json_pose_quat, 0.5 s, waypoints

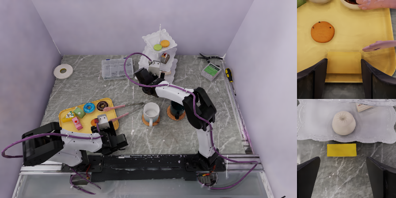R 443 -45 94, 82 -17 -55, -20 -98 1, 81. L 183 218 22, 85 31 -42, 33 -94 -2, 55. Camera -183 4 944, 52 -3 -86, -1 -100 2
{"right": {"position": [0.443, -0.045, 0.094], "rotation": [0.050, 0.877, -0.087, 0.470], "gripper": 0.081}, "left": {"position": [0.183, 0.218, 0.022], "rotation": [0.097, -0.832, -0.136, -0.529], "gripper": 0.055}}

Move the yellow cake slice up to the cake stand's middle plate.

{"right": {"position": [0.453, -0.044, 0.093], "rotation": [0.075, 0.863, -0.118, 0.485], "gripper": 0.082}, "left": {"gripper": 0.048}}
